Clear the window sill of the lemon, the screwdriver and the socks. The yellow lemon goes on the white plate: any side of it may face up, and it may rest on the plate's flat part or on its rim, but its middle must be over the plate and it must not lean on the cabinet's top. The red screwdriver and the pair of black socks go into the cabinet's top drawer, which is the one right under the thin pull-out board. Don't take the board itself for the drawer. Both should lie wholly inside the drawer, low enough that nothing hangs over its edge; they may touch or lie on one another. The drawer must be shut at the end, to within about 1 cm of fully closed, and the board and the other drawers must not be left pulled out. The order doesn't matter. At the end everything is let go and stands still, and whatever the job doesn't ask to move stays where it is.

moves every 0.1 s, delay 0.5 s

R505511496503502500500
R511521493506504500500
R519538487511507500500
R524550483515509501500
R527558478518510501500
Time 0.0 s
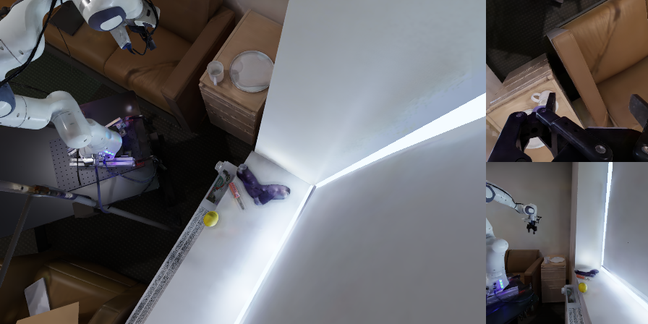C578 R403746428491598520448479583090e312683345

R528562475519511500500
R528563474520512500500
R529563475520512500500
R530563476519513500500
R532563477519513500500
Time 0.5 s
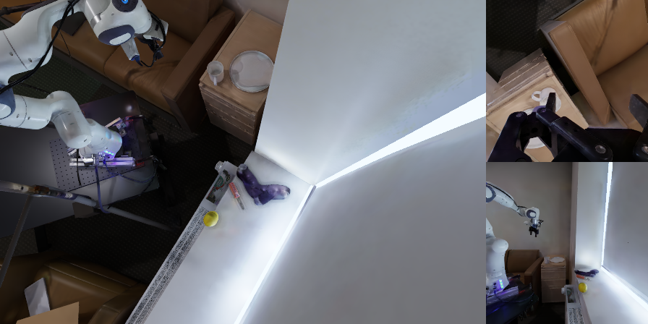C578 R410757426493595529454471584090e313683344

R532563479518512500500
R533563480518512500500
R535564480517512499500
R537565480517512499500
R538566479516512499500
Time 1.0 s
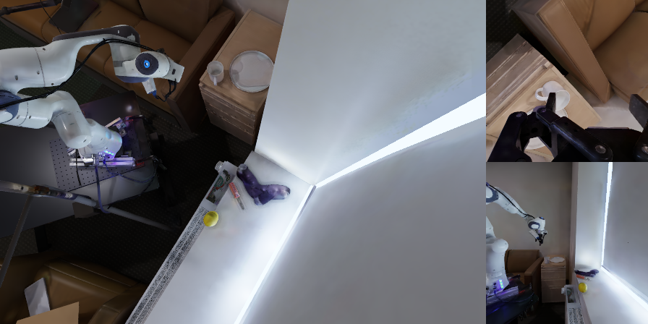C578 R421781416498584554467449579090e318683343

R539564481517511500500
R543563481518511500500
R546563480518511500500
R548565478518512499500
R547567477518512499500
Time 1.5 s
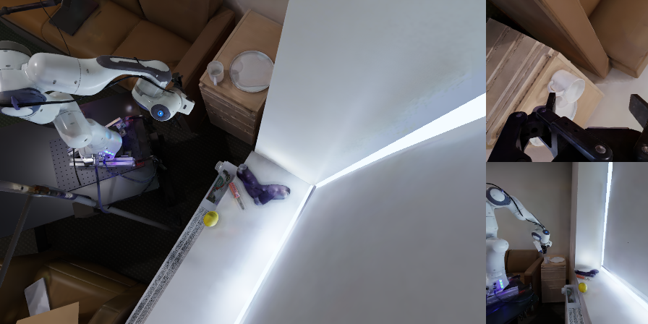C578 R431805407509569572480430569090e337684350

R547568479518511499500
R547568481518511499500
R549568488519511499500
R551567493520511499500
R552564503521512498500
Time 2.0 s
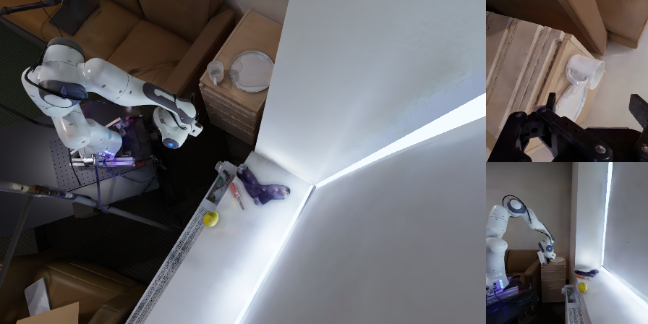C578 R443828400520551584491416553090e365695360

R554561510522513498500
R551552518522513498500
R548543522521512498500
R542530523517510498500
R538520521515508499500
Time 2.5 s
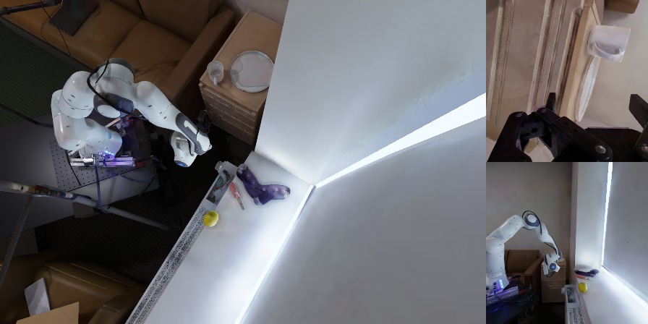C578 R457852393533531589499406534090e392721360

R532512517512507500500
R528506514510506500500
R521501507507505500500
R515499502506503500500
R511497498504503500500
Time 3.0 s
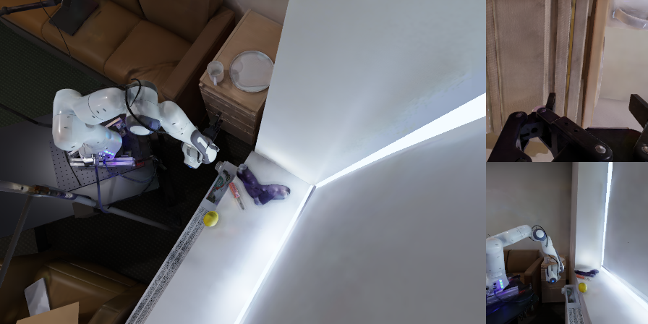C578 R471871400547511588501401512090e404748355

R509496496504503500500
R508495496504503500500
R508495497504502501500
R506496498503502501500
R504498499
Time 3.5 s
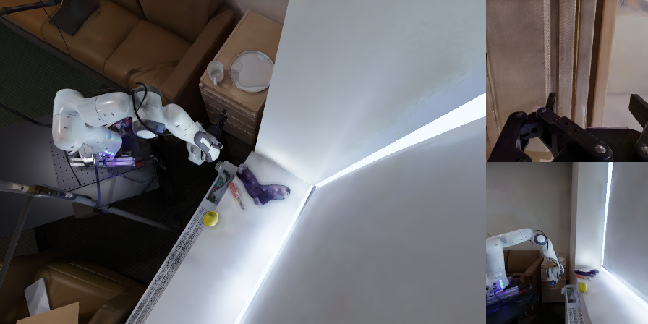C578 R477875405550504587501400505090e405757355

hold
hold
hold
hold
hold
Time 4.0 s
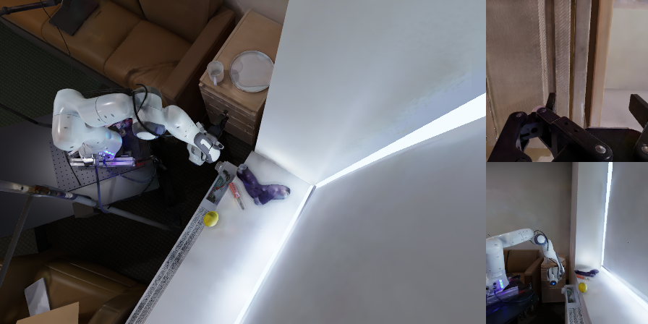C578 R479874404552502586501400502090e405758354

hold
R503502505
R505504509
R509508516
R512513522
R514516526
R514516526
R513514524
R509511517
R508509513
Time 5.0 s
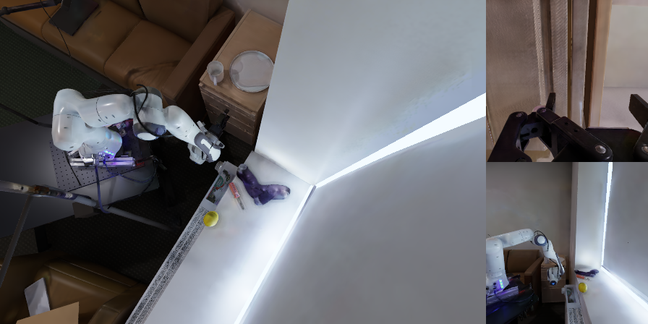C578 R481874406553500585501400500090e405759354

R507507511
R507506511
R506506512
R505506512
R505506512
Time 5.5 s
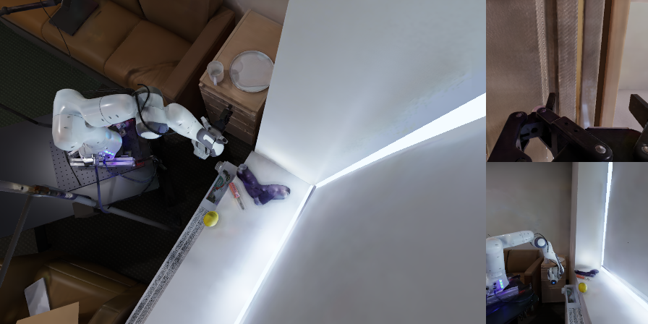C578 R485876414552500585501400499090e405764357

R505506511
R503506509
R502506507
R501507505
R501506503
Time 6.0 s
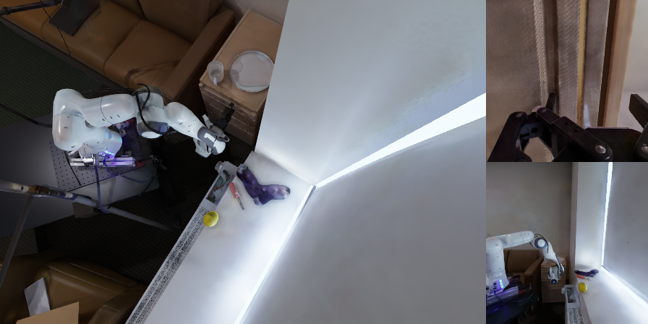C578 R487877417552500585501400499090e405765358

R500506503
R500506503
R500505503
R500503503
R500502502
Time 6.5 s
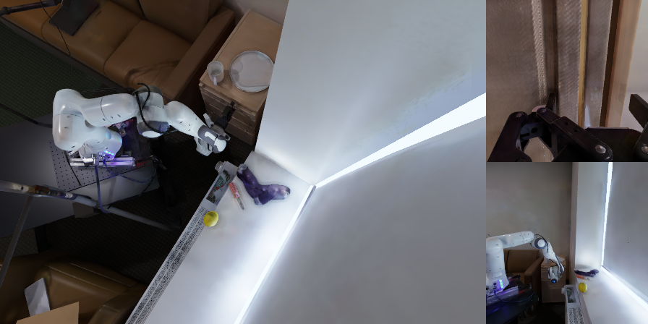C578 R488877419552500585501400499090e405766359

hold
hold
R500496498
R500491498
R500485499
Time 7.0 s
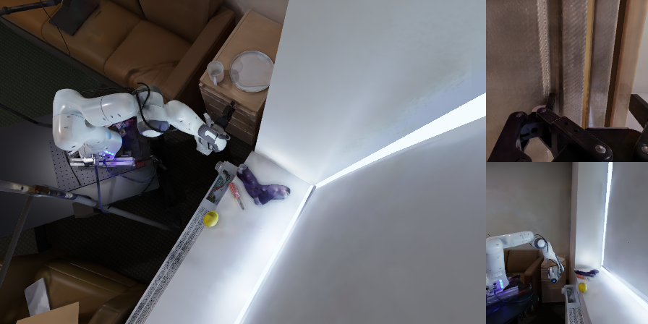C578 R488878420552502585501400501090e405766360

R500479500
R500475501
R498473501
R497470503
R496468504
R496466504
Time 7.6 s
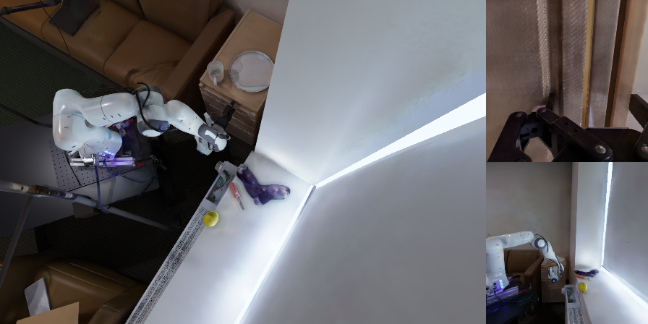C578 R489878420552502585501400501090e405766360

R496464504
R495462503503499498500
R495461503504499498500
R494460501504499498500
R493460500505499498500
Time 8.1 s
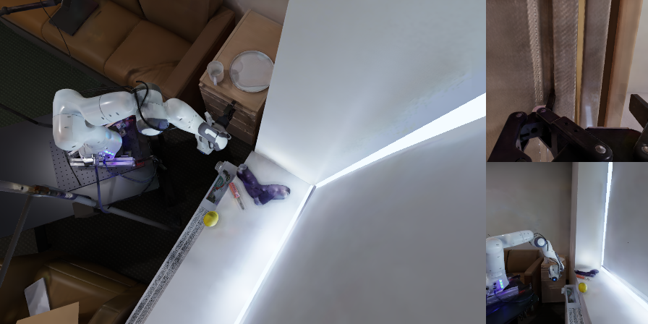C578 R490876419552505585502400504090e405763360

R491459496505499498500
R489459492505499498500
R485458487505499498500
R482457481505499497500
R478456475506499497500
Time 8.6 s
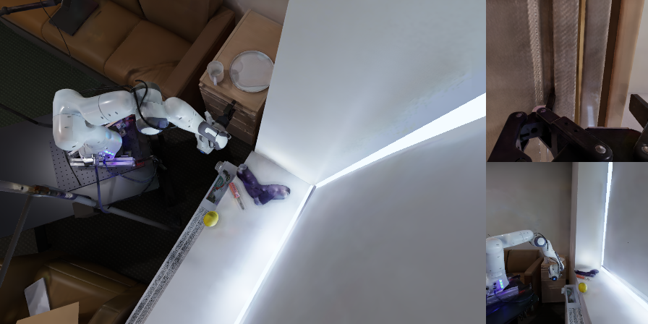C578 R490876419552506585503400506090e405762361

R475455470506499496500
R472454466506498496500
R470453463506498495500
R469453462506498495500
R468452461506498495500
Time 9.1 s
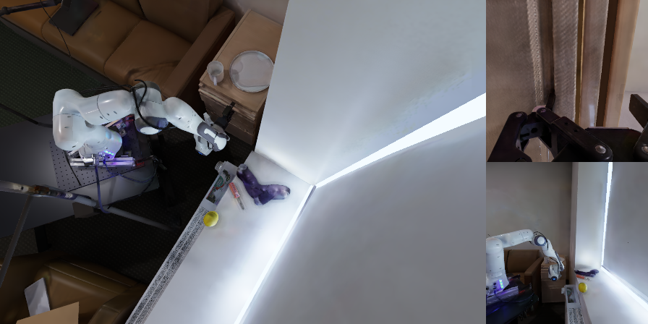C578 R488876416553508585505400507090e405760360

R469451462506498495500
R469450462506498494500
R469449463506499494500
R469448463506499494500
R469448463506499494500
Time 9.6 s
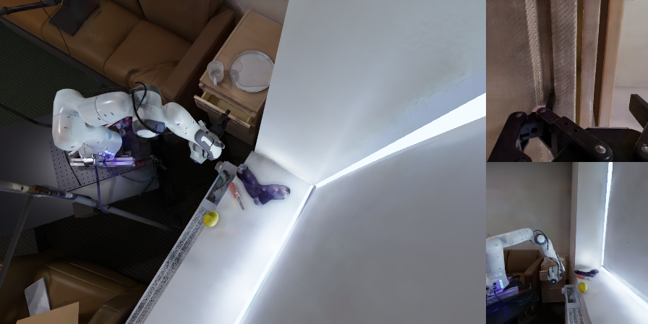C578 R481876404553509584506400507090e405757355

R469448464507499494500
R470447464507499494500
R470447465508499494500
R476446475508499494500
R478446478508499493500
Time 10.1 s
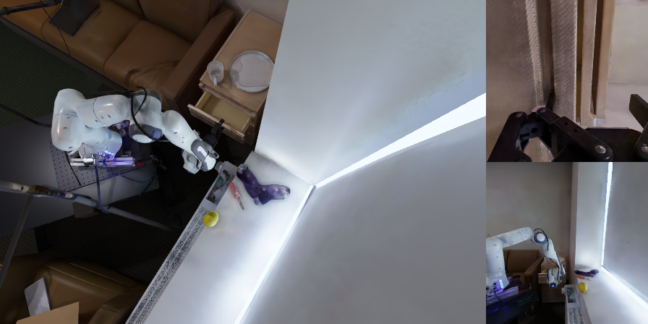C578 R472876390552510585507400508090e405754349

R480445481508499493500
R481445483508499493500
R482445484508499493500
R483445486508499493500
R484445489508499493500
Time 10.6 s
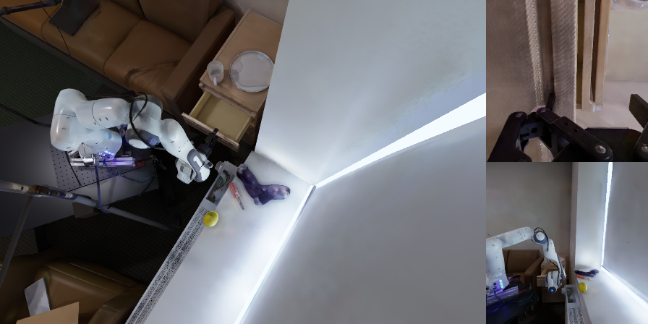C578 R464877377552511585507401508090e404753343

R485444491508499493500
R487444493508499493500
R487444494509499493500
R487444494509500493500
R487444493509500493500
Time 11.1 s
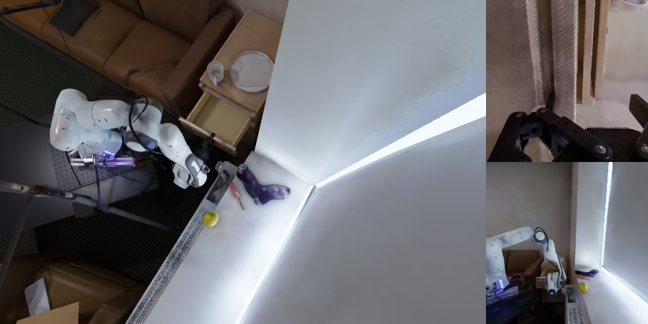C578 R460877370552511585507401509090e404753340

R488444495509500493500
R489444497509499493500
R490444499509499493500
R491444500509499493500
R500500500500500500500
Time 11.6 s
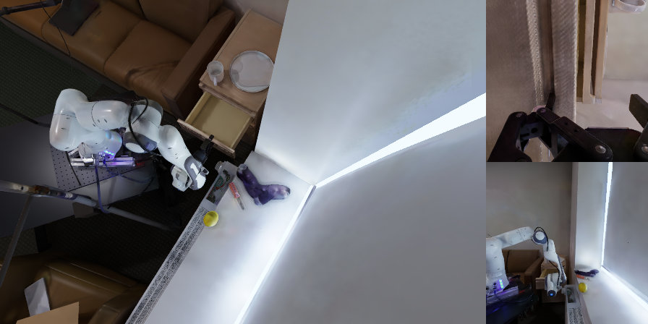C578 R459877367552512585507401509090e404753338

hold
R500501501
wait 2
Re500501500
Re500501500
hold
R493504488
R485507476500500499500
R479498463496497498500
R474488454492494498500
R478466454485489498500
R484446458479485498500
R486432458474483499500
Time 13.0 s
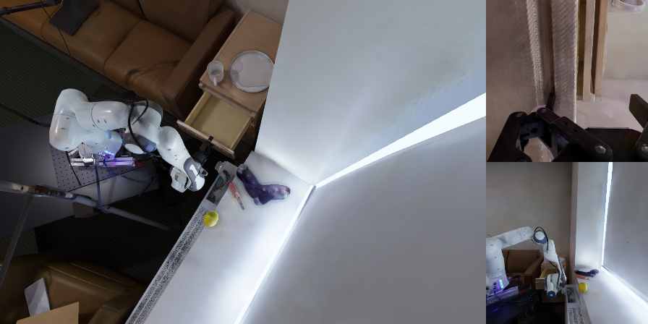C578 R458877365552512584507401509090e404753337

R483427457470483499500
R479429456469484500500
R476433455470484500500
R476440454471485501500e462431525
R478446453471485501500e462441521
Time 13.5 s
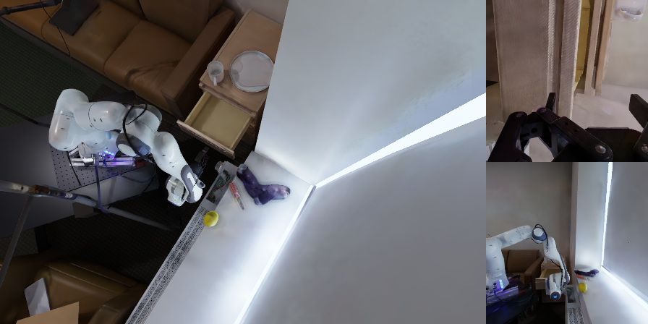C578 R452871346544523587504403523090e401746334

R484451451472485500500
R489454450472485500500
R495459446472485501500
R501463443472484501500
R510468437472483501500
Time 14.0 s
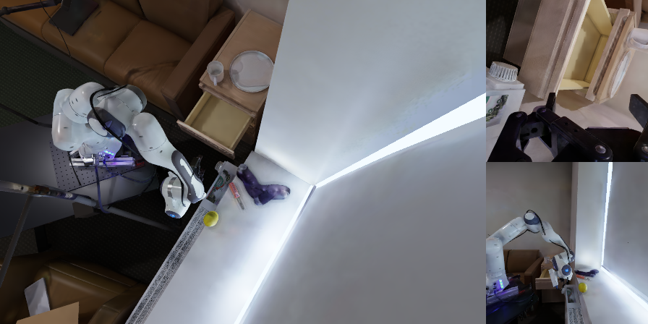C578 R447847324525556579494419559090e392720342

R515472433472483501500
R521477428471482501500e507507503
R524482424471481501500e513514500
R526488425472481501500
R526493426474482502500
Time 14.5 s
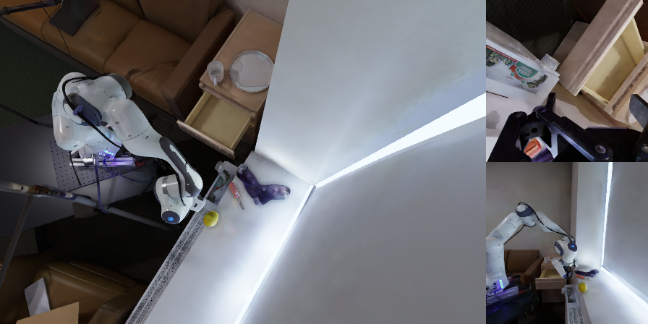C578 R445832300512582557480446582090e383708346

R522497435477484503500
R519499443479486504500
R516499455483488504500
R515498464486490503500
R511498478491492503500
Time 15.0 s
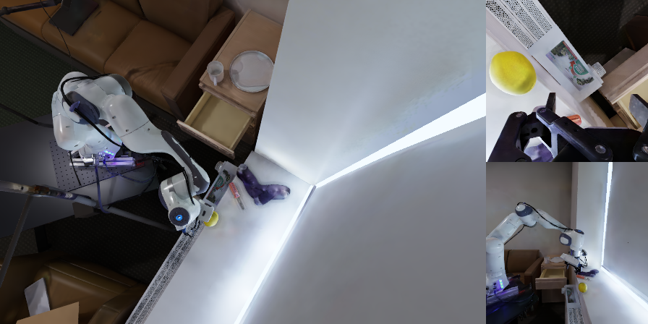C578 R452822273505597526463478590090e384709346

R507498488494494502500
R504498495497495502500e503504500
R502498497498496502500e501502500
R502498499499497502500
R503498501499497501500
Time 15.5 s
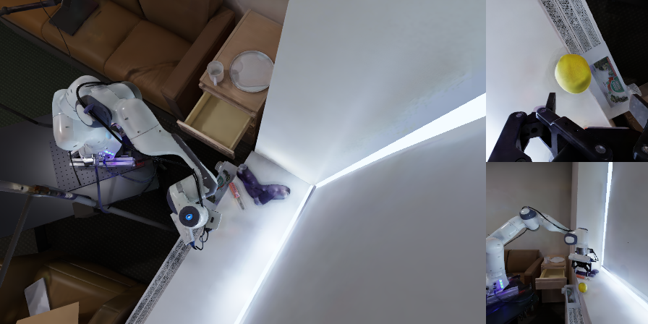C578 R458822254502600504453497588090e389715344

R504499502
R502500502
hold
hold
hold
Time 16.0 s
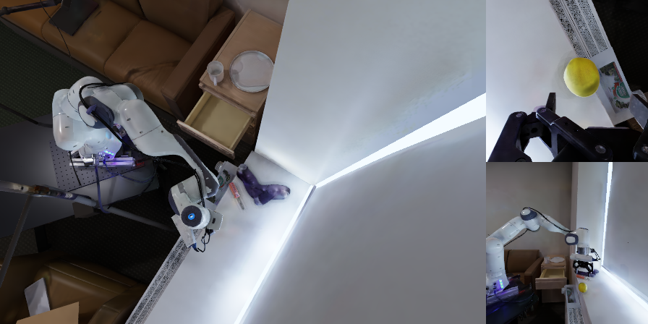C578 R458821252501600501450500587090e390717344

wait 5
R501504501500496500500
R502510501500492500500
R503518501500486500500
R505525501500482500500
R506531499500479499500
R506534497500477499500
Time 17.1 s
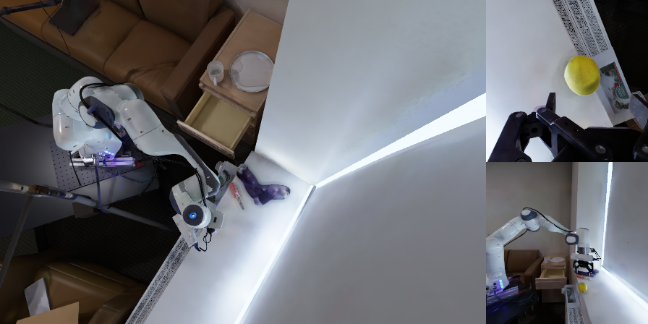C578 R459822252500600500448500586090e391717344

R506534496500480498500
R507533496500484498500
R507530496500491498500
R508527496500496497500
R508524496500499497500
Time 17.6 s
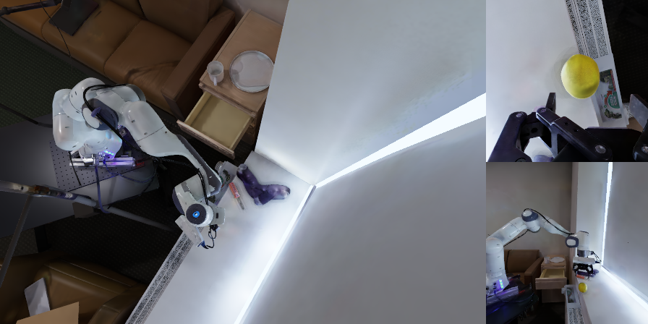C578 R460828254498600500432498573090e392720343

R508522497500500496500
R508520497500500496500
R508518498500501496500
R508516498501501496500e502506490
R508515498501501496500e501505490
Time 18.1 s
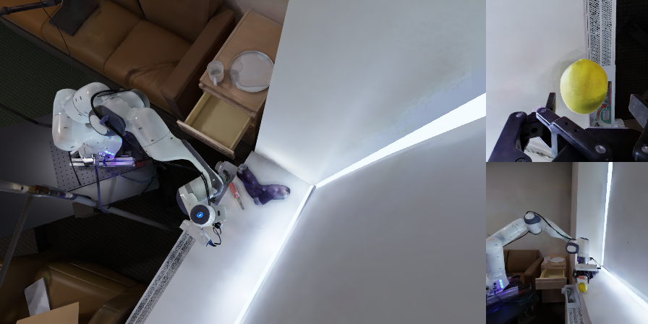C578 R459840253496600500420497560090e395724341

R507514497501501496500
R506513496501501496500
R506509496500501497500
R506506497500501497500
R507504498500501496500
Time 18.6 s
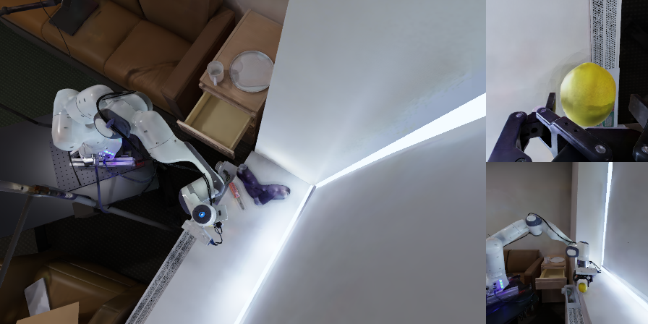C578 R460847253496600500420497559090e396728340

R506502498500501496500
R506502498500502496500
R505502498500502496500
R504502499501501497500
R502501500
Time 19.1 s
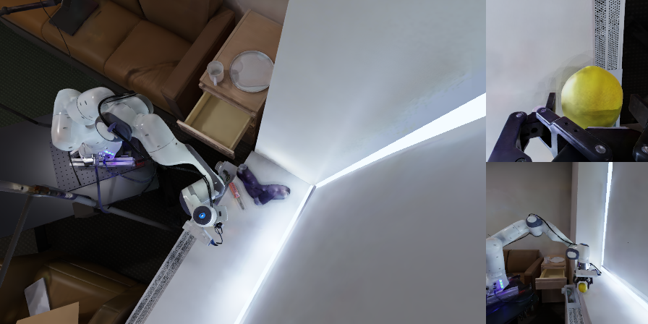C578 R460850253497600500420497559090e397729338

hold
hold
R502499501
R501499501
hold
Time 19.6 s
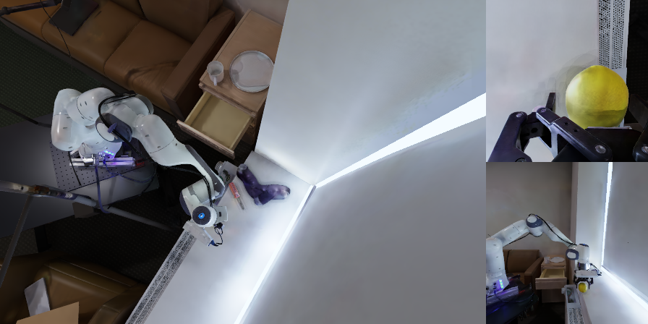C578 R461851253499600500420499560090e397729338

hold
hold
R500499501500500500460
R500499501500500500460
R500499501500500500460
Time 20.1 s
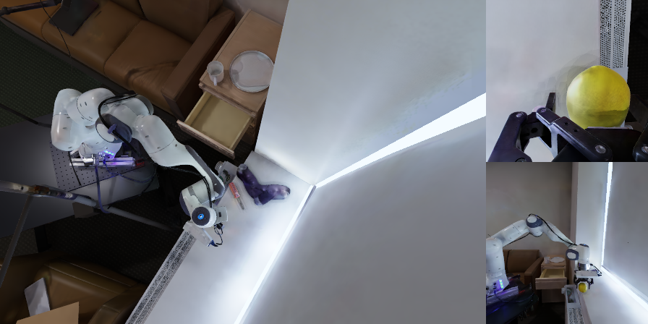C578 R461851252500600500420500560090e397730337

R500499501500500500460
R499500501500500500460
R499501501500500500460
R499501501500500500460
hold
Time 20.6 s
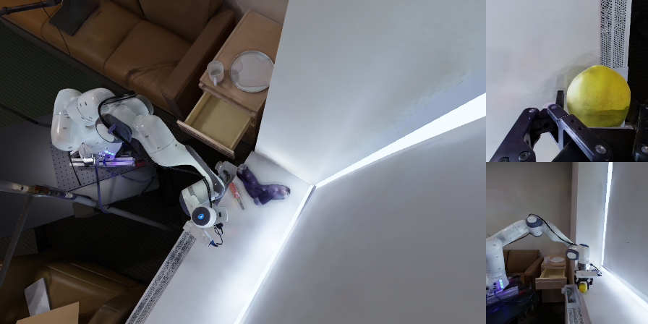C578 R462851252500600500420500560066e397730337

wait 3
R496486502
R494471503
R490449512
R486430523
R484428548502503501490
R484434569504505500490
R486456587505508500490e455440540
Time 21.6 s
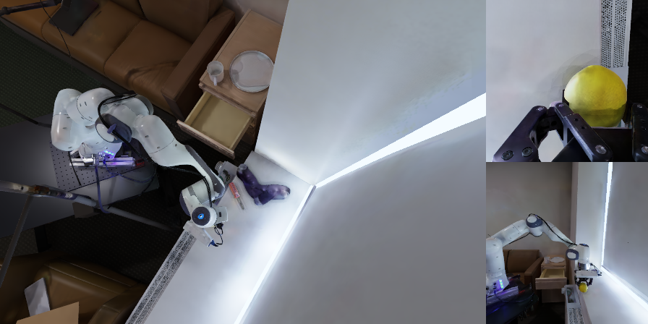C578 R462850252500600500420500560060e396727339

R487475596505509501490e456449537
R489489597504509501490
R491495593502509500490
R492496590502509499490
R493495587502510499490
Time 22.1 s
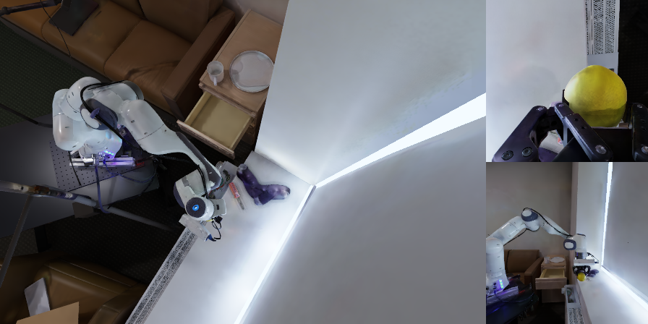C578 R463830262504600500421503561060e390716346

R494493586502510499490
R495491585502510498490
R497491585503510498490e466478511
R498491585503510498490e469480509
R501492584503510497490
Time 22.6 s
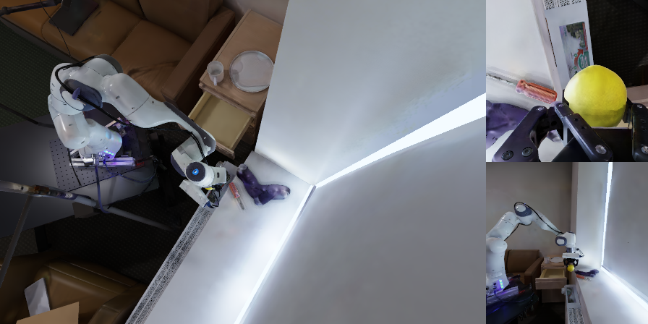C578 R464828298505600506427500568060e378704359

R503492584503509497490
R506493583503509497490
R508495584503509498490
R512497583503510497490
R516497584504510497490
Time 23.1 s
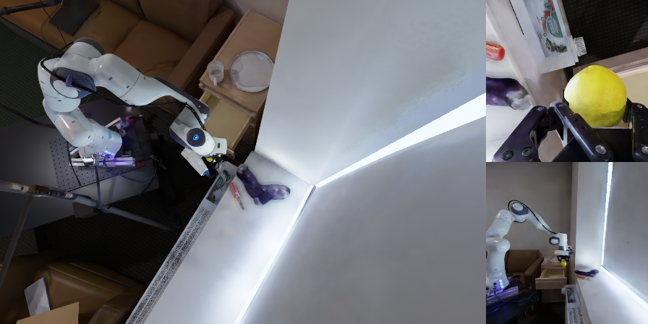C578 R465828332508599508434500575060e369699368

R523498583504510497490
R528500582503510497490
R534504580502511497490e511523531
R537507579501511497490e514529535
R539510580501511497490
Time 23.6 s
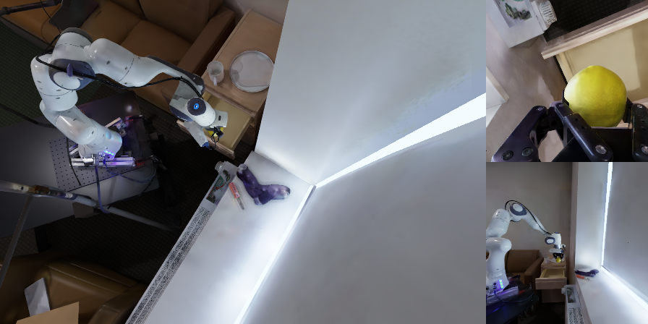C578 R468828365512599511441498581060e364698376

R541510579501510497490
R543511580501510497490
R544511582501510497490
R544512582501510497490
R543514581501509498490
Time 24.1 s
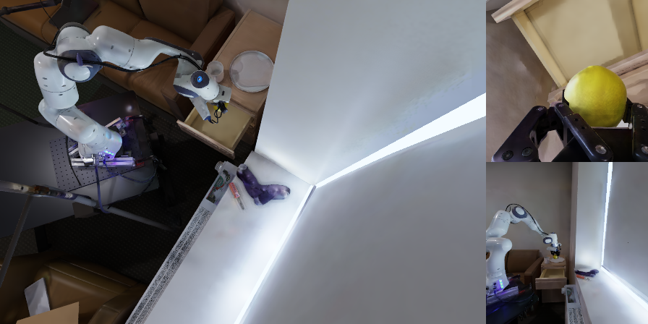C578 R475829400517597516450495586060e365704386

R540518574502509498490
R538522567502508498490
R534527556501507499490
R532531548501506499490
R529533538501505500490
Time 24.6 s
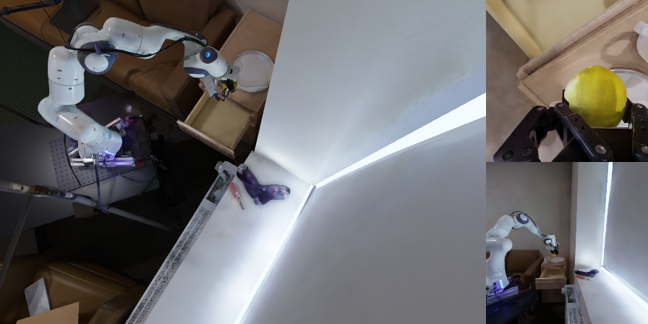C578 R486831426522596516458495591060e369716397

R526533530501503500490
R523531523
R520529519
R516526516
R514523514
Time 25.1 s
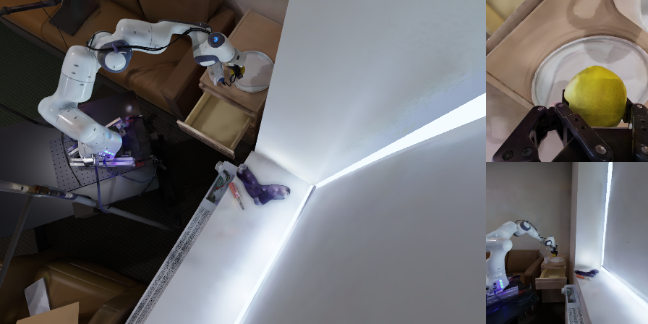C578 R496839448526595516464494593060e375733406

R511521512
R510519511
R508517510
R507515509
R506514509
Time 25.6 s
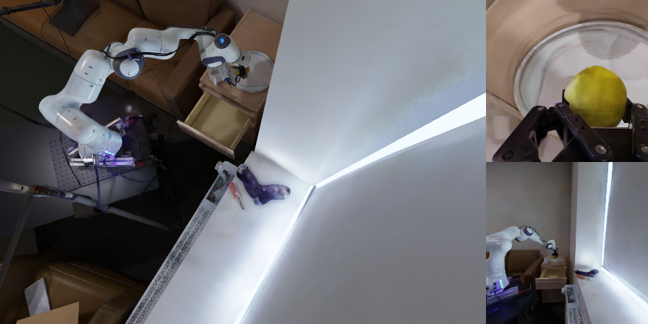C578 R502850454527595516465494594060e380748406

R506514508
R505510508
R504507507
R502503506
R501501505
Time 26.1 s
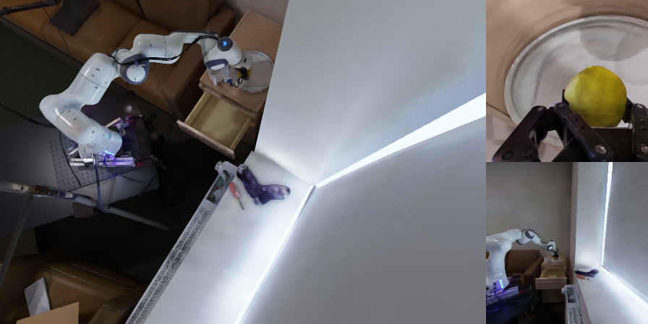C578 R504857455527595516465494594060e383756405

R501501505
R501501504
R502501502
R502502499
R501501498
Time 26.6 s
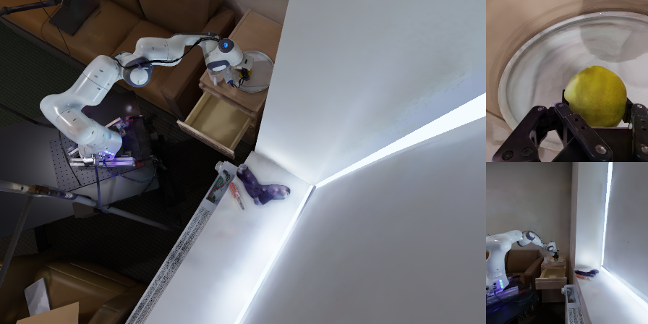C578 R505860456527595517465493594060e384760404

R501500497
R500499498
R500498498
R500499499
hold
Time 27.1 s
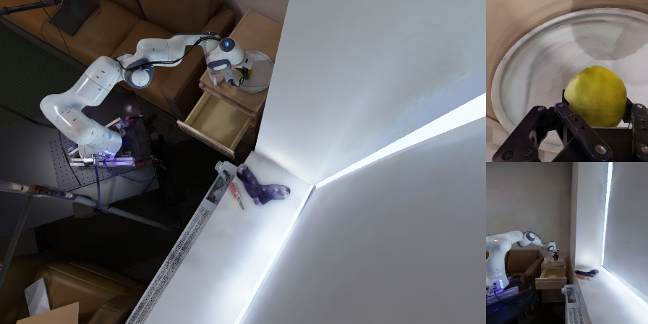C578 R505860458526595518467492594060e385762403

hold
hold
hold
R499499500500500500530
R499499500500500500530
